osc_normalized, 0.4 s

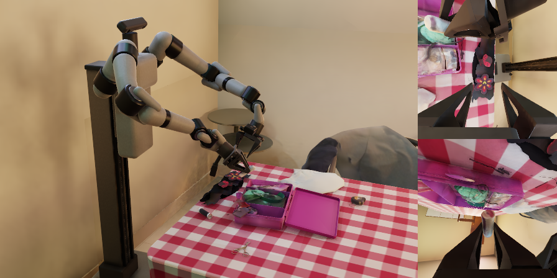R 495 -82 123, 75 12 -65, -23 97 -9, 20. L 441 36 142, -35 -45 -82, -93 8 36, 56. Camera 906 -1659 837, -32 88 -34, 94 34 0

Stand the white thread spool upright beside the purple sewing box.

[-0.168, 0.177, 0.062, 0.107, -0.281, 0.102, 0.65, 0.222, -0.093, 0.110, -0.262, 0.377, 0.447, -0.25]
